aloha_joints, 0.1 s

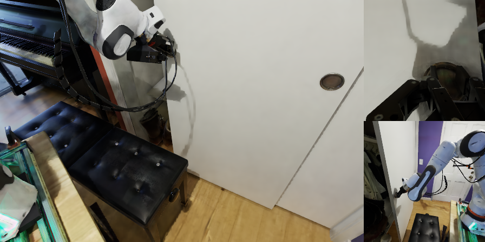R joints 9 27 7 -126 13 198 -23, 688 169 167, 67 16 -72, -36 93 -12, 32. Camera 219 -487 548, 44 57 -70, 76 -65 -5
[0.162, 0.472, 0.130, -2.206, 0.225, 3.458, -0.406, 0.36]

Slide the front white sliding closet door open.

[0.220, 0.454, 0.188, -2.186, 0.287, 3.460, -0.333, 0.37]
